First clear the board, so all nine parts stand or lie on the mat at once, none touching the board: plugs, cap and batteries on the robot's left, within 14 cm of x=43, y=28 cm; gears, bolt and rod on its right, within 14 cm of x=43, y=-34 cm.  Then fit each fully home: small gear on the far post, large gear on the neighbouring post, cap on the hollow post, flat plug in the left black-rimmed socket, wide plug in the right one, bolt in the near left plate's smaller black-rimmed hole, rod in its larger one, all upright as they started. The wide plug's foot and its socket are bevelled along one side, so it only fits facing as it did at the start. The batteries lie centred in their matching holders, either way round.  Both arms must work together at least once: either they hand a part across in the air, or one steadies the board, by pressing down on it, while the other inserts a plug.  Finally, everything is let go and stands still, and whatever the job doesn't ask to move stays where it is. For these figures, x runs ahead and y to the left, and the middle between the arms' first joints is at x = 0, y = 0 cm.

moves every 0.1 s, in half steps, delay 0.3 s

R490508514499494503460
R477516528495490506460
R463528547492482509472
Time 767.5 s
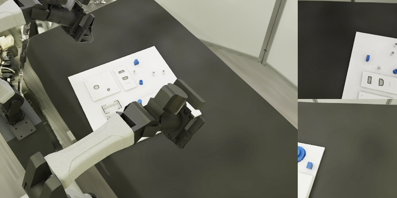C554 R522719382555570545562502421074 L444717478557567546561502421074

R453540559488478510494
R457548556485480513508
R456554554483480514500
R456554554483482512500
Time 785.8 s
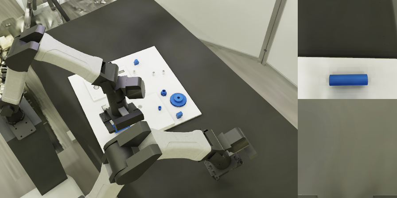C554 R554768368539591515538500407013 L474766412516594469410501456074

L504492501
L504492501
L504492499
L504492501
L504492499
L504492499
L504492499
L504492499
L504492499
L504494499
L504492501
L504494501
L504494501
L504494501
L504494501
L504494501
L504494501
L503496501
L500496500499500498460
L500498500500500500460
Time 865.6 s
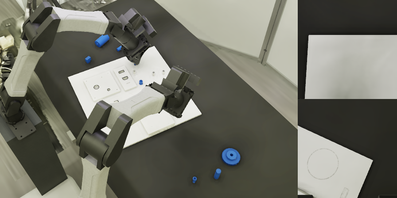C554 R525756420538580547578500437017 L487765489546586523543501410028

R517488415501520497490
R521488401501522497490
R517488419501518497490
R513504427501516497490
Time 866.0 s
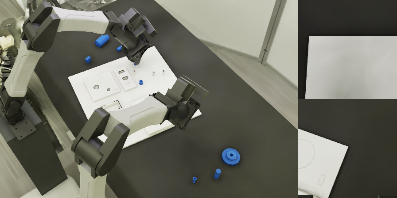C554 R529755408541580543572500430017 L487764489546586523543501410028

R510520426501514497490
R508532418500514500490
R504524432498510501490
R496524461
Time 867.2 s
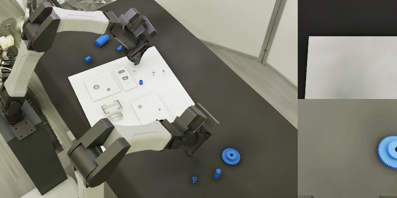C554 R536763390550578537559500419017 L487764489546586523543501410028

R483538480
R483538480495500506490
R483534480495500506490
R483528480
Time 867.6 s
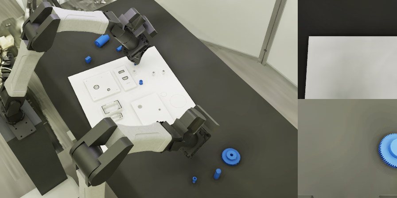C554 R536765390550578537559500419017 L487764489546586523543501410028

R483522480
R486522481
R486520481
R488516483
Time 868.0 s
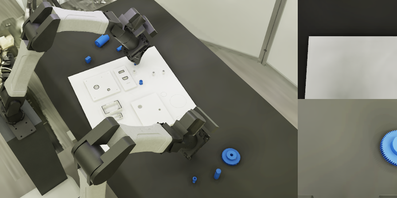C554 R536767389550578537559500419017 L487764489546586523543501410028

R493508490
R497500497
hold
hold
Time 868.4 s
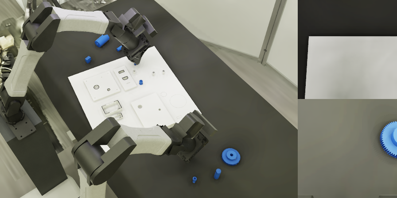C554 R535770387549580535559500419017 L487764489546586523543501410028

L500500500499502498473
L500500500499502498473
L498500501500500500487
L497502499500500500494
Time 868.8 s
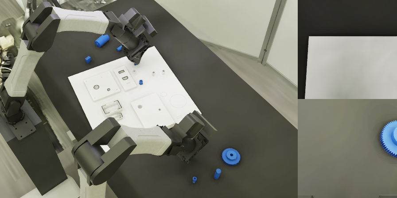C554 R534770387548580535559500420017 L487764489546586523543501410021

L497502499500500500494
L496502499500500500494
L496502499
L496502499
L495502497
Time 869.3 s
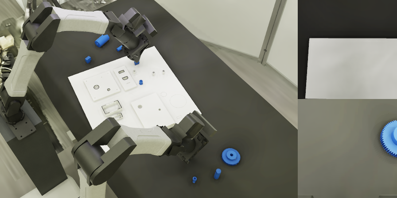C554 R534770387548580536559500420017 L488764489547585523543501410007

L495502497
L495502497
L495502497
L496502499
L496500499
L496500499
L496500499
L497500499
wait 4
R501498502501500497521 L499494498
R503496501501500497521 L500486500501502497494
R503492501501500497519 L503474501
R506486505503500497500 L505464503504500492494
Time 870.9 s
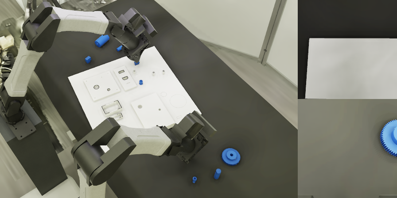C554 R534770387548580536559500420017 L488764489547585523543501410007

R508478506505500494500 L508442504504500492494
R509472508506500492500 L506422506504500492494
R509468508506500492500 L486414517505492490494
R508468506506500492500 L477406532508486485494
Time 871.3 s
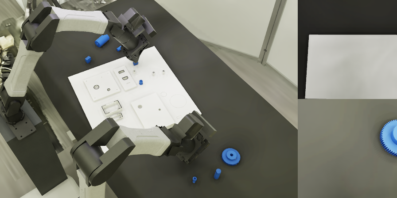C554 R534769387549580536559500420038 L487764489546586523543501410007

R508472506506500492500 L467412535508484487494
R498470501505500494500 L444442536504478492494
R489466493 L431478534501476497494
R484464488 L422498533500474500494
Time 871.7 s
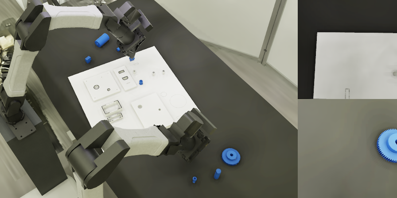C554 R535765388552577538559500420038 L482755489546586524545501411007

R491452486500502500500 L421498535500472500494
R501440483499504503500 L425486540503470497494
R516426484498506501500 L427480542505472494494
R547420475501514497500 L435500539506474494494
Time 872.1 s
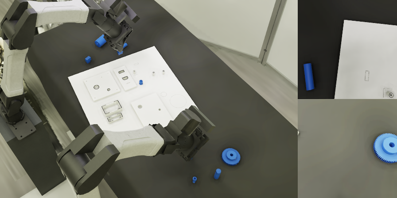C554 R533759386553576539559500420038 L470752492543586527554500416007

R563428459500520500500 L442526537505476496494
R560450452499522503500 L454538527504480499494
R559472448496522508494 L472546519502486499494
R558494446495522512494 L490542516504492499494
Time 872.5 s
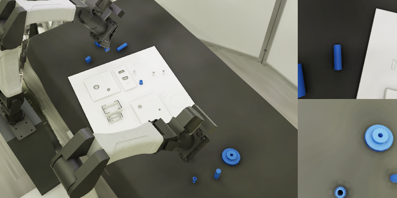C554 R532752380549581532556500417038 L457753497540585533564500424007

R555508447493522513500 L500536515504494499494
R544526465497516509500 L502532512502494499494
R534534483497508505500 L500530513
R529538493 L500528513
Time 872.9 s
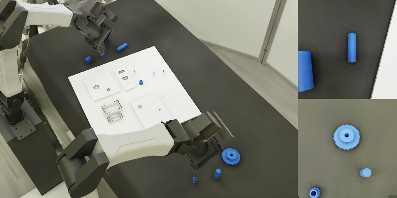C554 R539748369548585523543500410031 L452760499539585536568500427007

R527536494499504503500 L499528511499494503494
R518538492 L499528511499494503494
R512538492497504505500 L499526511499494503494
R509538495 L499524511499494503494
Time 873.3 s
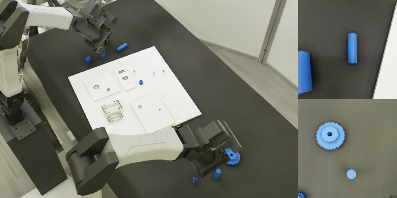C554 R543751365547586519539500408031 L453762499540584537568500427007

R505540496 L499520511499496503494
R503544497497500505500 L499520511499496504494
R503546497498500507500 L499520511499496504494
R503544497498500507500 L499520511499496503494
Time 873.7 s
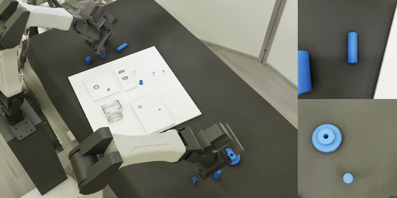C554 R544753365548586519538500407031 L453763499540584537568500427007

R503538497497502505500 L502514512
R503530497 L501502510
R503526497 L502496508
R504524499 L502496508
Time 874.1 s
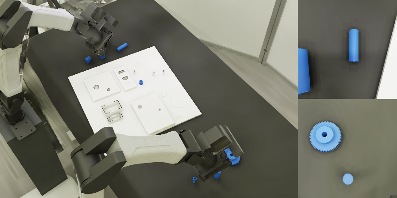C554 R544756365548586519537500407031 L452766499538585536569500427007

R504524499 L504496507
R504524499 L504496507
R501522497 L504496507
R501514497 L504496505
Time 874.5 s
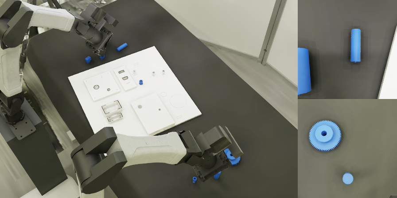C554 R544757365547586519537500407031 L452766499538585536569500428007

R501506497 L503496503
L503496501
L503496501
hold
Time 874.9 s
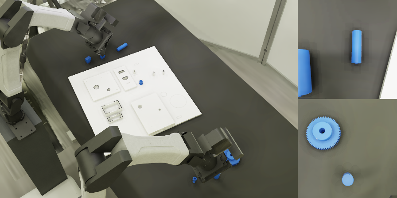C554 R544760364546587518537500407031 L452766500538585537570500428007

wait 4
L502496499500500500520
L502496499500500500520
L503492501502500499517
L502490499
L502482499503500497500
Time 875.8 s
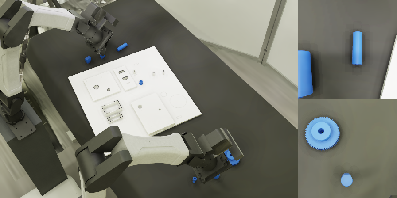C554 R545760364546587518537500407031 L453766500538585537570500428018

L503474501505500494500
L503464501506500494500
L504454501508500491500
L496434495508500491500
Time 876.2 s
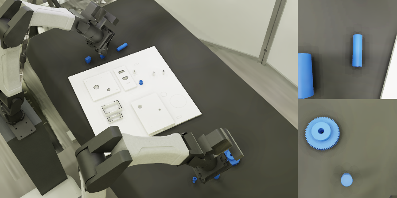C554 R545760364546587518537500407031 L453765501538584538570501428026

L489416487508500491500
L510418465506508494500
L535426451506516494500
L545444448505518494500
L550462434503522495505
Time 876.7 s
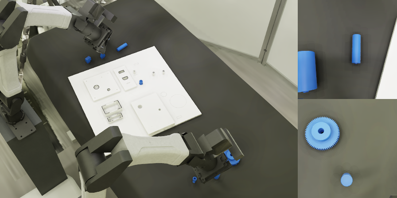C554 R545760364546587518537500407031 L452759499539584538570501428026

L552470431503522495505
L556472424501524496500
L558472423501524496500
L558472425501524496500
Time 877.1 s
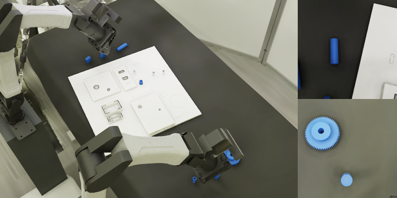C554 R545760364546587518537500407031 L458755492542583535563501422029

L556478426501524497500
L555484422500524500500
L555492422498524501500
L551502427499524503500
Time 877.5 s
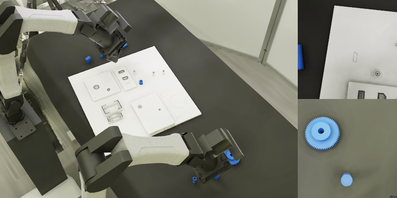C554 R545760364546587518537500407031 L468752480548583529551501414030

L531506446497516503500
L524518455497514505500
L520522462499512503500
L522526462499512503500
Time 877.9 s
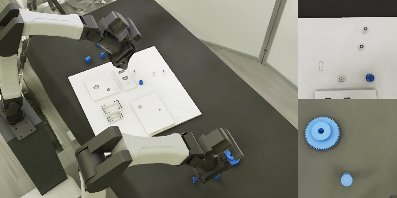C554 R545760364546587518537500407031 L477750469552582523540501408030

L520524464499512503500
L513524469499510504500
L509516476499508503500
L505514484
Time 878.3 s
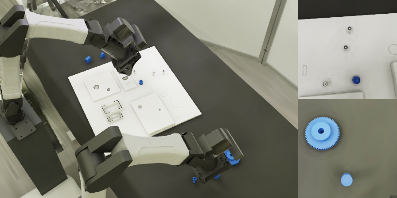C554 R545760364546587518537500407031 L481753464552583520535501406030

L505516488
L501522489
L496530487
L491536486497504505500
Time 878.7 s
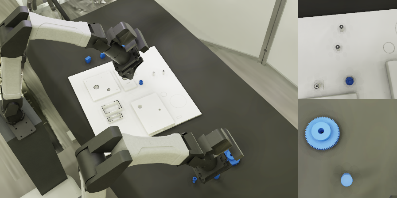C554 R545760364546587518537500407031 L482754462553583519533501406030

L488536483498504507500
L482536483497504509500
L479534481497504509500
L481532481497504509500
